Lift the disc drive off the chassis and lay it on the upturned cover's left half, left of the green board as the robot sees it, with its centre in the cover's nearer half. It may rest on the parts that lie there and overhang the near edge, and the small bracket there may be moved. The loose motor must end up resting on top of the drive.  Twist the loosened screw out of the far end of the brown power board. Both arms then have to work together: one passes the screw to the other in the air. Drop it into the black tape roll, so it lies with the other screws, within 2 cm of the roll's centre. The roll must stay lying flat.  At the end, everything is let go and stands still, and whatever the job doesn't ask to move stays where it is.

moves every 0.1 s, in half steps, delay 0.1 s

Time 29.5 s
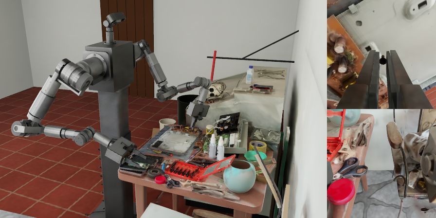C520 R478692592587536467465499406080e333667636 L547707736462591487427461443005e518664791

L420450438444518546500e480506482
L423434436437516544500e479506478
L433416439432514542500e477506479
L444404446427512539500e479504478
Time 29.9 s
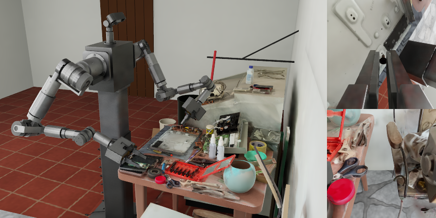C520 R478692592587536467465499406080e333667636 L529690721429554455444418488005e513665787

L456398456425510534500e478504476
L471396468427504527500e477504477
L484402480434498522500e478504480
L492414490441498519500e483502483
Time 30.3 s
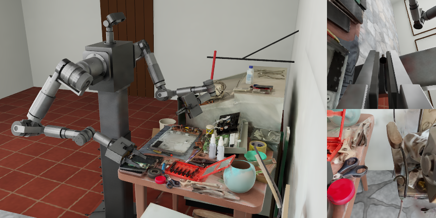C520 R478692592587536467465499406080e333667636 L523671716421515440460414532005e509666783

L499430496452496513500e486500484
L500450500465496509500e487500488
L500472500479498506500e493500492
L502490499492498503500e497500497
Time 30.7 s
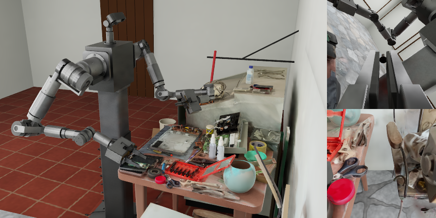C520 R478692592587536467465499406080e333667636 L523660715422492438465423554005e506666781

hold
hold
hold
hold
R505492507500500500460
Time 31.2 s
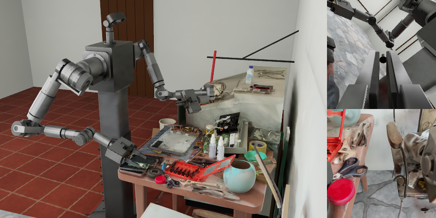C520 R478692592587536467465499406070e333667637 L523659715422491438465424554005e506666781

R510484516500500500460
R511484517500500500460
R505492509500500500465
R503496501499500498481
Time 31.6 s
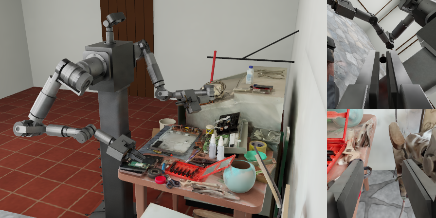C520 R479690595587537467465499406015e334668639 L523659715422491438465424554005e506666780

R500498500500500500494
hold
hold
hold
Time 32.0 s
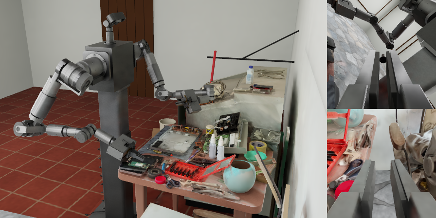C520 R479690595587537468466499406011e336669639 L523659715422491438465424554005e506666780

hold
R515510522510498498500e512508509
R555532591533492497500e544530533
R607538687559480493500e588552559
R649502780578462486500e626560577
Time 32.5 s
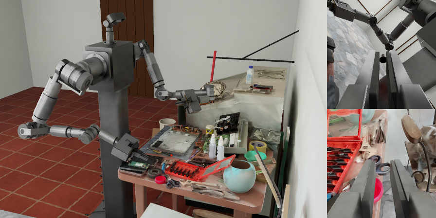C520 R494696623591541491477530407011e346674646 L523659715422491438465424554005e506666780

R598482681547474489500e584536550
R596438710546466487500e596530552
R611380828568440482500e637530571
R570400715541460485500e593516549
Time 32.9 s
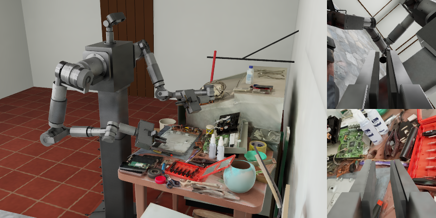C520 R515681676590527534508566425011e367681658 L523659715422491438465424554005e506666780

R543386687530462483500e585508541
R524360730535450481500e594502547
R509380671526462484500e573498537
R502448563510484492500e531498514
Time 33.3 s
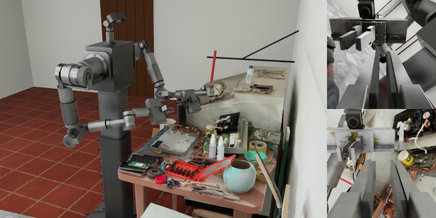C520 R518660711579509560533576444011e381682665 L523659715422491438465424554005e506666780

R502488510
hold
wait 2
R506502504e504498505
R519506512e516498509
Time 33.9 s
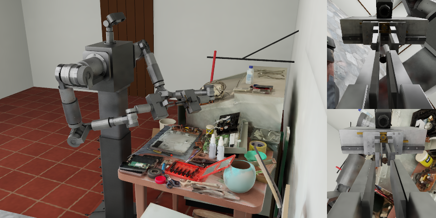C520 R519660713578509562535576445011e386682667 L523659715422491438465424554005e506666780

R522506513e518498508
R511500507e510500503
hold
hold
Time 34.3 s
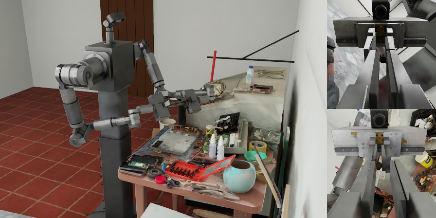C520 R521660714578509562535576445011e387682668 L523659715422491438465424554005e506666780

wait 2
R501498504e502498506
R507498508e507496508
R510496509e509498507
R506496504e506498504
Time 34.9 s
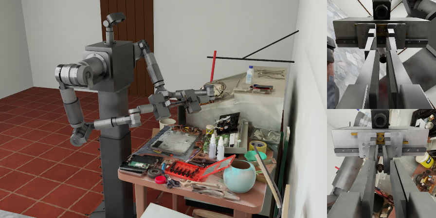C520 R523660715578509562535576445011e388682669 L523659715422491438465424554005e506666780

hold
hold
hold
hold
R500500500500500500495
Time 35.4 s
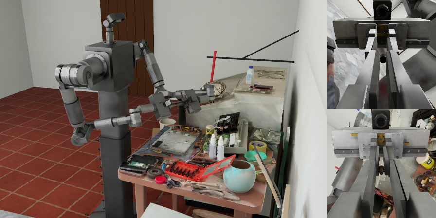C520 R523660715578509562535576445011e388682669 L523659715423491437465424554005e506666780

R500500500500500500495
R500500500500500500495
R500500500500500500495
hold
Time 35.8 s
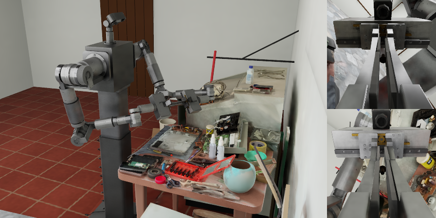C520 R523659715578509562535576445005e389682669 L523659715423491437465424554005e506666780

hold
hold
R500500500500500500506
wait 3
L500500500500500500518
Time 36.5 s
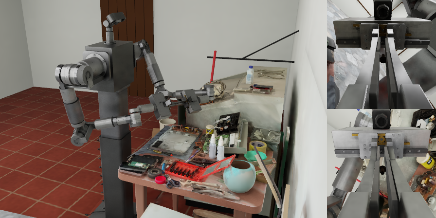C520 R523659715578508562535576446005e389682669 L523659715423491437465424554010e506666780

L500500500500500500518
L500500500500500500505
hold
hold
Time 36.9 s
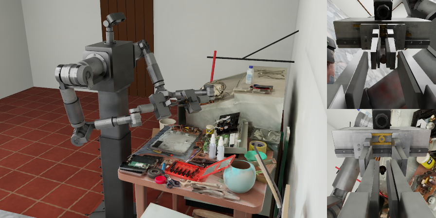C520 R523659715578508562535576446005e389682669 L523659715423491437465424554022e508665781

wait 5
L518496515e519492510
L551486541e551478528
L560482546e559472534
L535490526e533484520
L511498507
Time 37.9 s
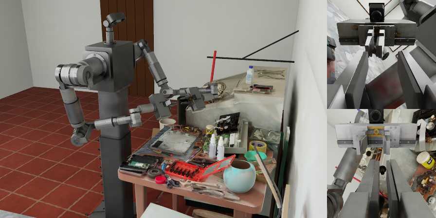C520 R523659715578508562535576446005e389682669 L532656722422491438465424554022e513663785

hold
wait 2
R496520482492500503500e495504491
R480570435474500505500e483514459
R462622367453498506500e466526414
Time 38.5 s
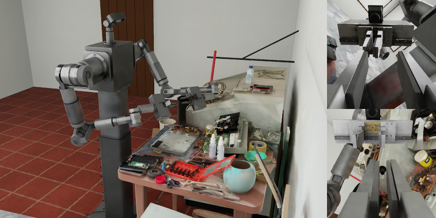C520 R521665710578514561535572440005e387683663 L532656722422491438465424554022e514662785

R439660303435496513500e456528375
R414668253422496520500e446522352
R393646224417494524500e441508338
R383606217420496525500e442492340
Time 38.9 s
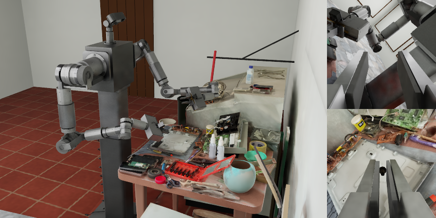C520 R501700655568559542531529409005e377686635 L532656722422491438465424554022e514662785

R386566241428496524500e448480357
R405532294444496521500e459476387
R443510374466500512500e477482432
R479502448487500505500e490492472
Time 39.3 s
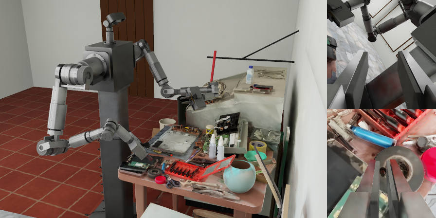C520 R485707620560578519530501405005e370683616 L532656722422491438465424554022e514662785

R494500489
hold
hold
hold
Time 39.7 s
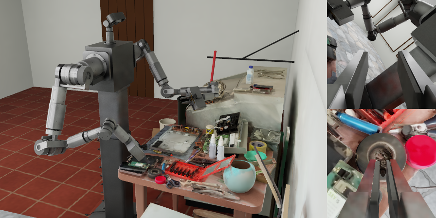C520 R484708619559579519531500405005e370683615 L532656722422491438465424554022e514662785

R517522505e508504510
R545564513e521512528
R549572523e524512532
R521538518e513506517
R505506507
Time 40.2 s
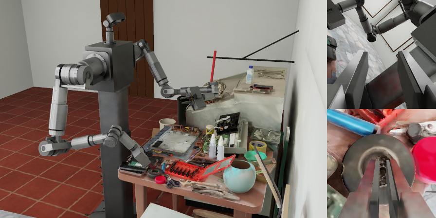C520 R491718621558579519531500405005e372684618 L532656722422491438465424554022e514662785

hold
hold
hold
R500500500500500500514
R500500500500500500511
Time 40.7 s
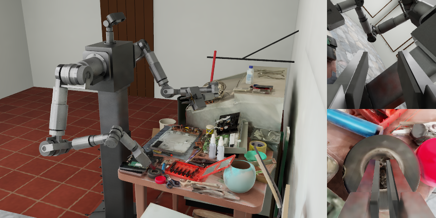C520 R491718621558579519531500405013e372684618 L532656722422491438465424554022e514662785

hold
hold
hold
hold
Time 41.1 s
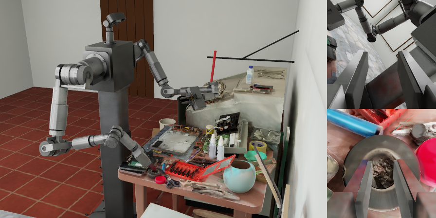C520 R491718621558579519531500405016e373684618 L532656722422491438465424554022e514662785

R498488501
R498476501
R499472498
R499470496
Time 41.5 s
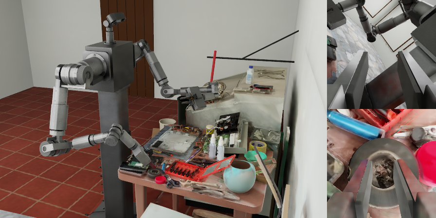C520 R490714622558579520532500405016e374685618 L532656722422491438465424554022e514662785

R499476496
R499476498
R497474499
R499472496
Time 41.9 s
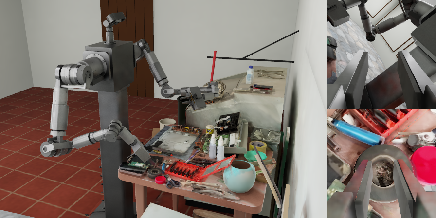C520 R490708622558579520532500405016e376685616 L532656722422491438465424554022e514662785

R499472496
R499470496
R499470498
R501480497
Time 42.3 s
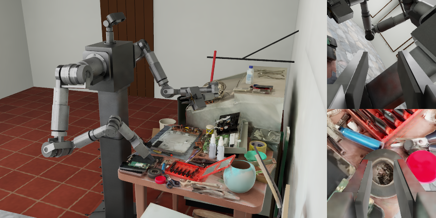C520 R489703621558579520531500405016e377685615 L532656722422491438465424554022e514662785

R501492497
hold
hold
hold
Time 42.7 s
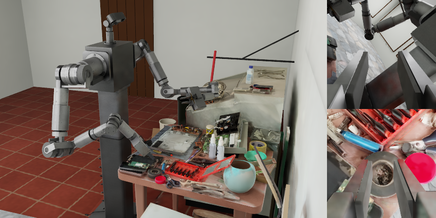C520 R489702621558579519531500405016e378685614 L532656722422491438465424554022e514662785

hold
hold
hold
hold
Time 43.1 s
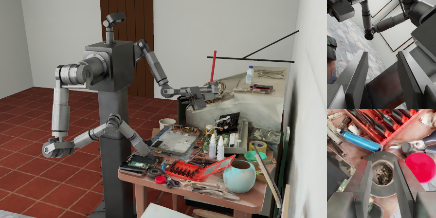C520 R489702621558579519531500405016e378685614 L532656722422491438465424554022e514662785

hold
hold
hold
hold
